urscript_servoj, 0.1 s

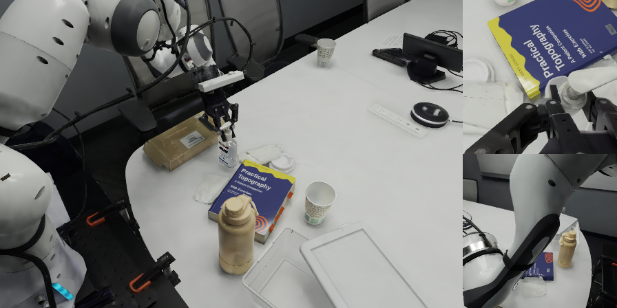R joints 21 56 5 -82 -41 106 -33, 597 135 149, -10 -65 -75, -99 16 -1, 27. Camera 55 -498 888, 47 54 -70, 75 -66 0
servoj([0.3600, 0.9739, 0.0932, -1.4394, -0.7128, 1.8543, -0.5711])
rq_move(176)

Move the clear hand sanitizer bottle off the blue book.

servoj([0.3623, 0.8943, 0.1116, -1.4808, -0.6982, 1.7920, -0.5883])
rq_move(254)
